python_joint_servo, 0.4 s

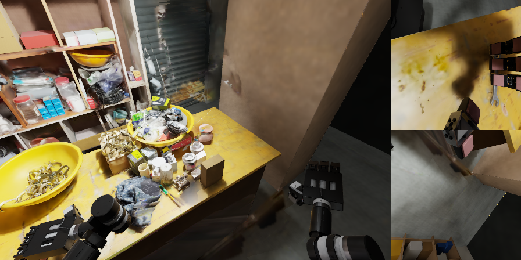R joints 97 -89 -99 -108 -61 48 32, 517 -474 145, 76 18 -62, 19 -98 -6, 117, tips -37 85 167, 69 210 227, 67 239 202, 64 257 170. L joints 55 92 119 66 68 -125 95, 422 501 28, 70 52 -49, 71 -58 40, 73, tips -24 -98 157, -7 -170 179, -14 -191 153, -17 -214 128. Torso joints 80. Base. Camera 112 -4 816, 78 -2 -62, -3 -100 0
right.servo_j([1.699, -1.547, -1.720, -1.882, -1.067, 0.834, 0.562])
right.gripper.move(0.117)
right.move_thumb(-0.037, 0.085, 0.167)
right.move_index(0.069, 0.210, 0.227)
right.move_middle(0.067, 0.239, 0.202)
right.move_ring(0.064, 0.257, 0.170)
left.servo_j([0.967, 1.604, 2.078, 1.145, 1.191, -2.179, 1.660])
left.gripper.move(0.073)
left.move_thumb(-0.024, -0.098, 0.157)
left.move_index(-0.007, -0.170, 0.179)
left.move_middle(-0.014, -0.191, 0.153)
left.move_ring(-0.017, -0.214, 0.128)
torso.move(0.080)
base.move(0.000, 0.000, 0.000)

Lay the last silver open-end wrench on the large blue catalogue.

right.move_index(0.068, 0.210, 0.227)
left.servo_j([0.962, 1.570, 2.050, 1.149, 1.180, -2.182, 1.663])
left.move_thumb(-0.025, -0.098, 0.157)
left.move_index(-0.008, -0.170, 0.179)
left.move_middle(-0.015, -0.191, 0.153)
left.move_ring(-0.018, -0.214, 0.128)
base.move(0.000, 0.000, 0.001)
